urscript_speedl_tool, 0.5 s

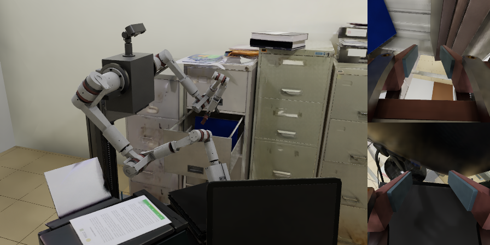R 174 773 1103, 26 79 -56, -85 -10 -52, 57. L 129 725 2016, -37 88 30, -35 17 -92, 37. Camera 1007, 0 34 94, 100 0 0

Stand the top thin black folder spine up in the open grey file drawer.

speedl(in_tool([0.002, -0.002, 0.008, 0.03, -0.15, 0.19]), a=5) # right
rq_move(73) # right
speedl(in_tool([0.000, 0.000, 0.000, 0.00, 0.00, 0.00]), a=5) # left
rq_move(131) # left
